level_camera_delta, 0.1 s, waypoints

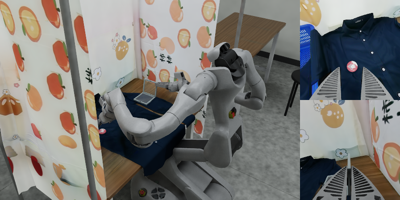R 51 1130 1844, -82 23 52, 57 21 80, 9. L -269 1142 1426, -32 82 48, 83 0 56, 63. Camera 1236, 0 56 83, 100 0 0

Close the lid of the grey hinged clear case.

R498500494506500496495 L500501500499500500502
